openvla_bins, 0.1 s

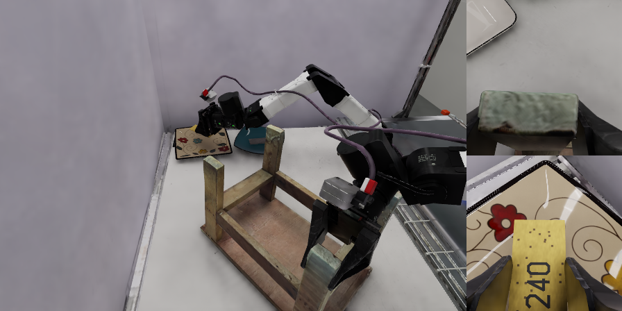R -127 -111 1060, -81 -12 57, 54 -53 65, 37. L 138 184 438, -69 65 -32, -68 -43 59, 48. Camera 644, 0 -79 -61

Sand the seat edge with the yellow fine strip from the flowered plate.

128 128 128 128 128 128 0 128 128 128 128 128 128 15
